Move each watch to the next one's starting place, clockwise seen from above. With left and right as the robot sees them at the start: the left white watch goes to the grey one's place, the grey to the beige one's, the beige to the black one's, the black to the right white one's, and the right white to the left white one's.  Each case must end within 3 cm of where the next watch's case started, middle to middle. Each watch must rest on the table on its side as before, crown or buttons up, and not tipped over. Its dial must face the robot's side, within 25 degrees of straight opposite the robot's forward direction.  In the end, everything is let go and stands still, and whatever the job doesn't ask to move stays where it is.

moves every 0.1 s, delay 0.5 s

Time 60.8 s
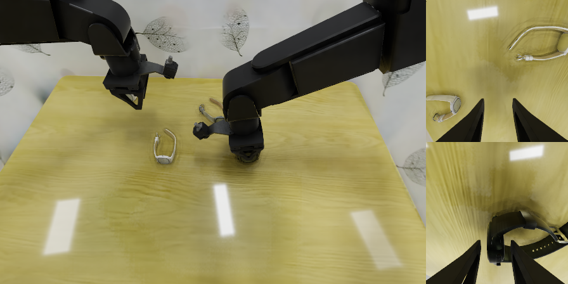C560 R521603299521597485503515599037e576511309 L455588328497600494500495400034e401505292

hold
hold
hold
hold
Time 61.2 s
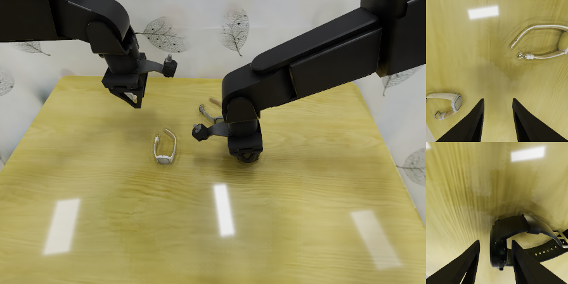C560 R521603298521597484503515599039e576512309 L455588328496600495500495400034e401505292

R498489501
R495478503
R494461505
R493447508
R496452505502498501500
R499465500e497462493
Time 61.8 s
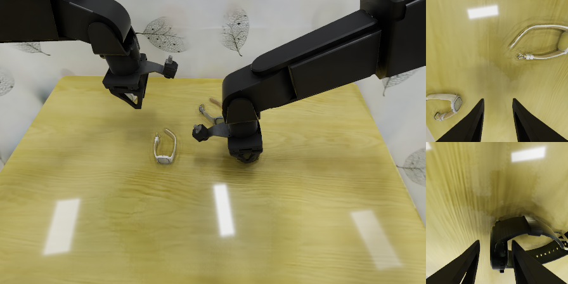C560 R521603298520597484503516599039e577512309 L455588328496600494500494400034e402505292

R501483495e495474496
R504492498502498498500
R502499494
R502501492499498498500
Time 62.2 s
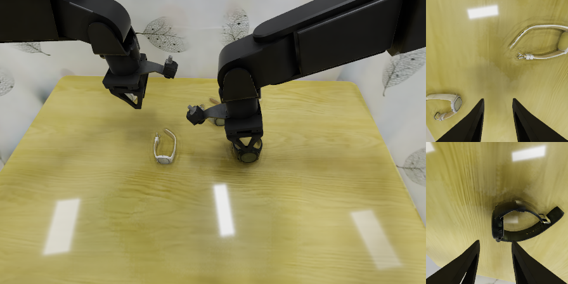C560 R519590301520597484505516599039e578505308 L455589328496600494500494400034e402505292

R502501493
R502501493
R500500495
R499500497
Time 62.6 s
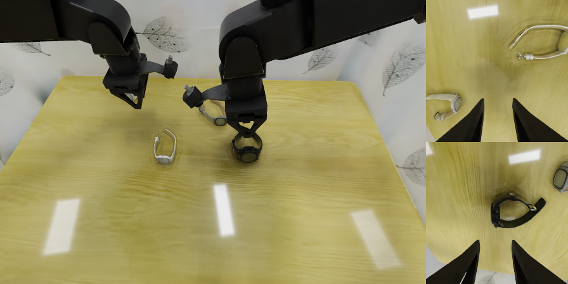C560 R518582302518597485505514599039e578496306 L455589328496600494500494400034e402505292

R500500498
hold
hold
hold
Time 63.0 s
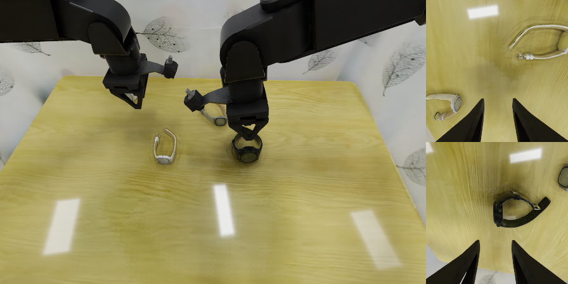C560 R519583301519597485504515599039e578496306 L455589328496600494500494400034e402505292

hold
hold
hold
hold
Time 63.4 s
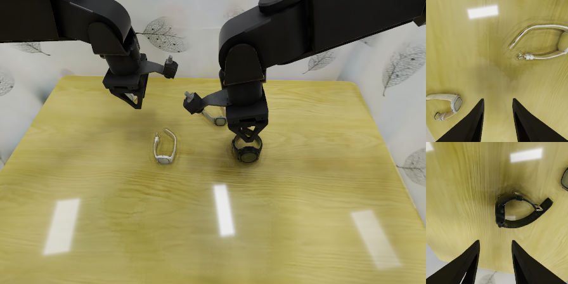C560 R519583300520597485503515599039e577496306 L455589328496600494500494400034e402505292

hold
hold
hold
hold
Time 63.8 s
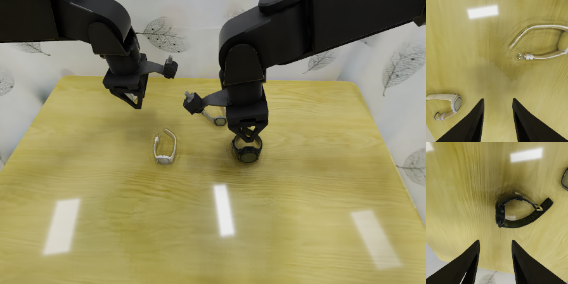C560 R519583300520597485504515599039e577496306 L455589328496600494500494400034e402505292

hold
hold
hold
hold
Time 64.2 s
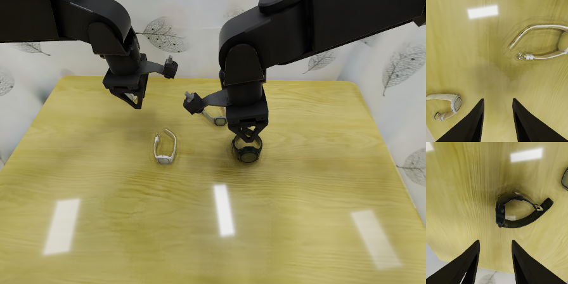C560 R519583300520597484504515599039e577496306 L455589328496600494500494400034e402505292

done
